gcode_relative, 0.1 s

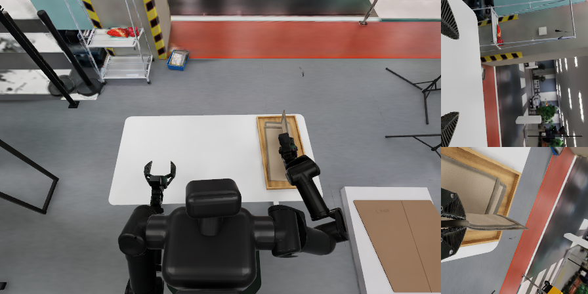R 560 -393 166, 85 -18 -49, 4 -92 40, 9. L 428 283 162, 99 6 -11, 5 -99 -9, 93. Camera -130 -25 1280, 49 0 -87, 1 -100 1

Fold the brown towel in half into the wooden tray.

T1 G91 G1 X-0.8 Y10.5 Z-8.2 A-1.9 B0.0 C0.5 S0.0
